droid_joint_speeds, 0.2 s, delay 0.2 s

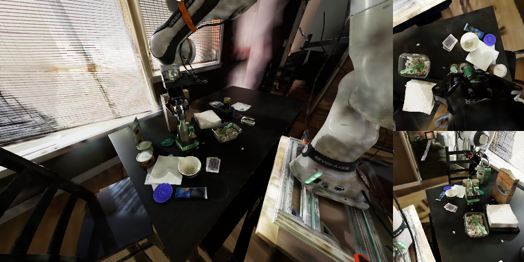R joints 9 26 1 -98 10 109 32, 574 138 246, -29 12 -95, 43 90 -2, 26. Camera 193 497 541, 50 -63 -59, -80 -60 -4

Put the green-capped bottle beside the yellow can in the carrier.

[0.00, 0.04, 0.00, -0.01, 0.00, 0.05, -0.01, 1.00]
